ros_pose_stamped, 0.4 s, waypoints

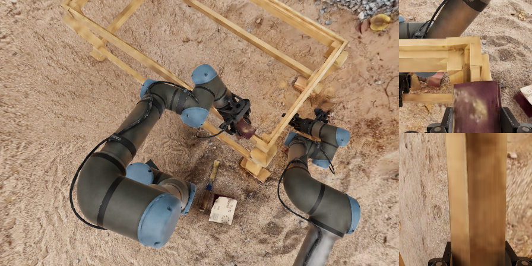R 737 120 122, -10 76 -64, 18 -62 -77, 53. L 425 172 468, 18 -59 -78, -98 -19 -8, 56. Camera 69 14 1554, 19 22 -96, 76 -65 0
right_pose: {position: {x: 0.7365, y: 0.1199, z: 0.1224}, orientation: {x: -0.899, y: -0.102, z: 0.006, w: 0.425}}
right_gripper: {position: 0.0532}
left_pose: {position: {x: 0.4246, y: 0.1724, z: 0.4678}, orientation: {x: 0.720, y: -0.611, z: 0.276, w: 0.179}}
left_gripper: {position: 0.0559}

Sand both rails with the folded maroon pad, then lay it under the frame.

right_pose: {position: {x: 0.7357, y: 0.1200, z: 0.1223}, orientation: {x: -0.899, y: -0.102, z: 0.007, w: 0.426}}
right_gripper: {position: 0.0125}
left_pose: {position: {x: 0.4189, y: 0.2005, z: 0.4650}, orientation: {x: 0.717, y: -0.607, z: 0.284, w: 0.190}}
left_gripper: {position: 0.0152}
